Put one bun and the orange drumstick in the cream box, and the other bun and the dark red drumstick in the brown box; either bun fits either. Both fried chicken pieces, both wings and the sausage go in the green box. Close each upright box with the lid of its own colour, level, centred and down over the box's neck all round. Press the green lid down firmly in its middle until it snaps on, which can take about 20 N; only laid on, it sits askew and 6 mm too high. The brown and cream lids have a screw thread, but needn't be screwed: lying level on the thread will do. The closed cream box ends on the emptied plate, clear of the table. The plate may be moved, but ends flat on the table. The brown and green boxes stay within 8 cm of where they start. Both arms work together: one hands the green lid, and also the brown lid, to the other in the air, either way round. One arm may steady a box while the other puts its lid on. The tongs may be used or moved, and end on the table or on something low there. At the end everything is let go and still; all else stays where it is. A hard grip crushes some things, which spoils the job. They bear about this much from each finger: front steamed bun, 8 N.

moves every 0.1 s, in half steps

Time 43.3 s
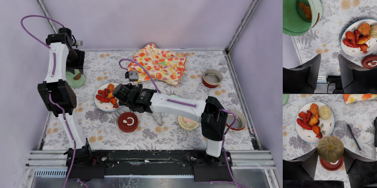C559 R481691362477563574597516516058 L413686398498595530600503497042

R571500488497490505500 L554548480505522503500
R578508487496490503500 L556554476504522502500
R580506486498490504500 L556558472504522502500
R579508488499490502500 L557558470504522502500
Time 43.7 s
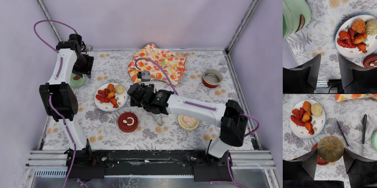C559 R494690359474564573597517519058 L422693396500595532599505486042

R581512484497488501500 L557558470504522502500
R580516486497488501500 L557558470504522500500
R581520484496488498500 L556560467502522501500
R581524484496488498500 L555562465502522501500
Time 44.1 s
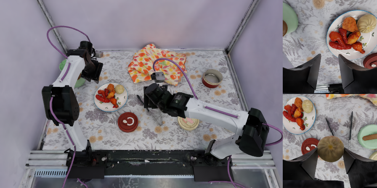C559 R509689357472564572596517522058 L432699393504594534596506474042

R579526483495488496500 L555562465502522501500
R579528483495488496500 L556562463502522501500
R580530481494488495500 L554562462502522501500
R583536480492486494500 L551560465502520501500
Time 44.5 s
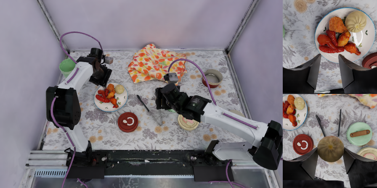C559 R523689356470563572595517524058 L442706390507593535592507462042

R587540478491486491500 L546558465502518501500
R578544476490486488500 L537552465500516500500
R578546473488484488500 L525544468500512500500
R578548471488484488500 L512534470500508500500
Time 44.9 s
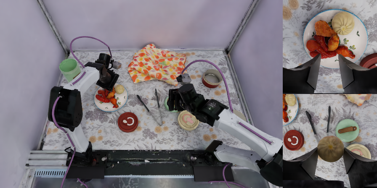C559 R537689354470563571595515526058 L450711388511593536589508454042

R585550472486484487500 L505530471
R557546474487484489500 L500528469497504501500
R553546473486482491500 L498526468495502502500
R555550473485482490500 L494526466493502501500
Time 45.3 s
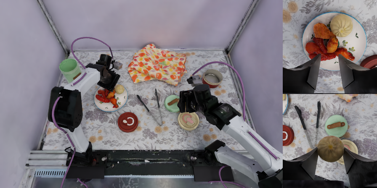C559 R549691352471565570595512528058 L451712389512592538588508453042

R574554472483482489500 L492526467493500501500
R554546475485484490500 L490526466493500501500
R549546473484480492500 L492526467492500503500
R550550471484478492500 L492524467492500503500
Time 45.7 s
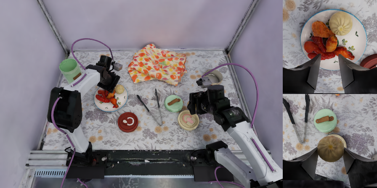C559 R561692351474568569595508529058 L450713387512592537588508453042

R568552471483480494500 L494518477495500502500
R551544474485482495500 L494512484
R542542474485476499500 L496506494
R542542474485472499500
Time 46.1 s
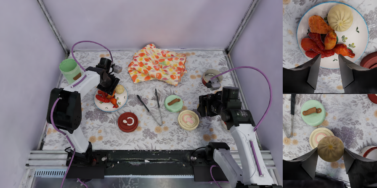C559 R574695348477571566596504529058 L450715385511593535588507453042

R553540477486476502500
R560538478484476501500
R553532482486472502500
R559524484489472504500
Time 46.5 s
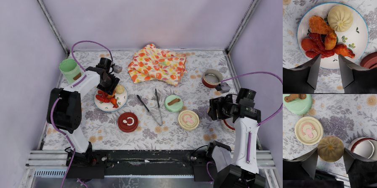C559 R588700345479577560595503530058 L450715385511593536588507453042

R536514491497474505500
R535514492496474507500
R539514492496476507500
R556512494496478507500
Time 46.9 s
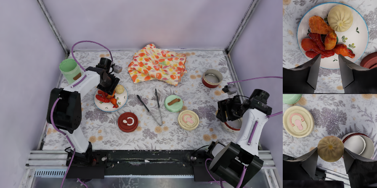C559 R598702343478581555594502535058 L450715385511593536588507453042

R568516493496482507500
R560520491495480511500
R550516493497482510500
R521510499501484512500
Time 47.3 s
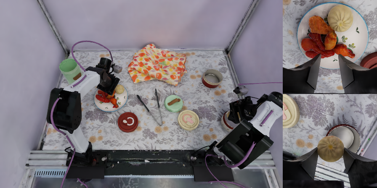C559 R612704342477584549592503539058 L450715385511593536588507453042

R512510499503486512500
R507510499502488514500
R513512500499492515500
R511514501500494518500
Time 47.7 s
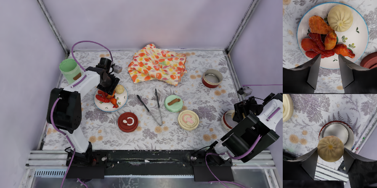C559 R617705341476584548590501543058 L450715385511593535588507453042

R499512502500496518500
R497510501501498516500
R496510500501498516500
R497510501500498518500
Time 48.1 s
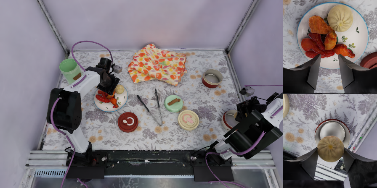C559 R620705341476585548590501544058 L450715385511593535588507453042

R498512499498498517500
R494512499498498517500
R490512497498500517500
R487510498498500517500
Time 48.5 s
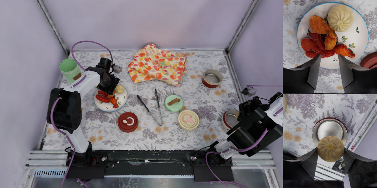C559 R623705341475585547589501545058 L450715385511593535588507453042

R486510497498500517500
R483512498498500517500
R481512498498502517500
R481512498498502517500
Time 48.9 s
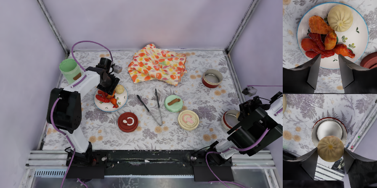C559 R623705341475585547589502545058 L450715385511593535588507453042

R481512498498502517500
R483510498501502516500
R486506502503502512500
R488500503503500508500
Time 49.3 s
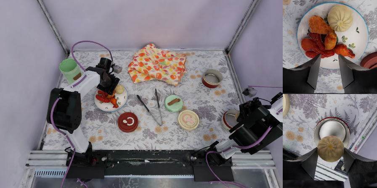C559 R622707341471584546589507544058 L450715385511593535588507453042

R489500504
R492502503
R496502503
hold
